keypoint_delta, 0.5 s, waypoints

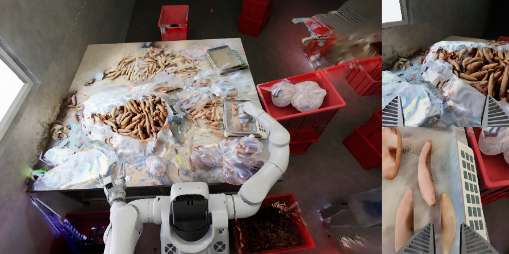R 397 1201 850, 34 87 36, 94 -33 -11, 38. L -469 1039 424, -44 37 82, 88 0 47, 119. Camera 1364, -2 83 56, 100 3 0

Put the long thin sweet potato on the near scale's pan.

R400480486456485534468491553 L500500500500500500500500500
